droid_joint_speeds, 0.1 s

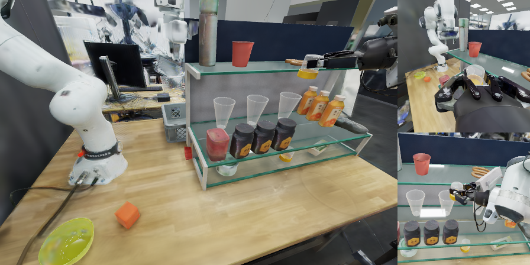R joints -21 -13 15 -143 110 126 46, 582 96 465, 70 68 -23, 70 -71 3, 50. Camera 180 577 537, 80 -25 -55, -28 -96 3

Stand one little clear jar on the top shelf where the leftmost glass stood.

[0.01, 0.78, 0.03, 1.03, -0.42, 0.07, 0.33, 0.89]
